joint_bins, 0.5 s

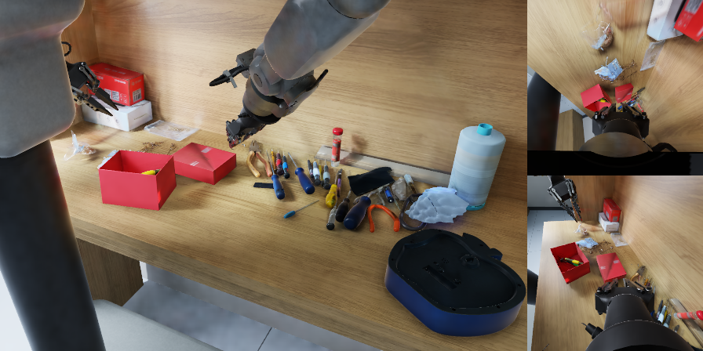R joints -19 4 -57 118 39 -9 -12, 361 -194 99, 39 54 -75, 90 -40 18, 20. L joints 82 -63 -33 -123 -159 5 -75, 297 80 149, 23 -73 -64, 93 -4 38, 20. Camera -392 -636 541, 77 38 -51, 44 -90 0

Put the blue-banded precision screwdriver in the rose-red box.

125 131 130 120 220 123 188 58 128 128 128 128 128 128 128 58
